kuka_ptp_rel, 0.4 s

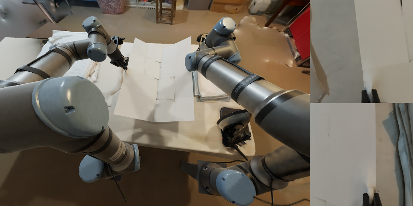R joints -68 -109 -96 -50 96 24, 653 -155 172, 21 20 -96, -1 -98 -20, 9. L joints -72 -103 -99 -67 77 18, 597 295 173, 9 -20 -98, -1 -98 20, 9. Camera 78 3 769, 41 9 -91, 11 -99 -5

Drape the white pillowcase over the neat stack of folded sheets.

R: PTP_REL {A1 -6.67, A2 -6.12, A3 15.01, A4 -9.94, A5 4.08, A6 -7.89}
R: GRIP(0.0)
L: PTP_REL {A1 -5.62, A2 -4.24, A3 11.00, A4 -5.22, A5 -1.71, A6 -7.35}
L: GRIP(0.3)
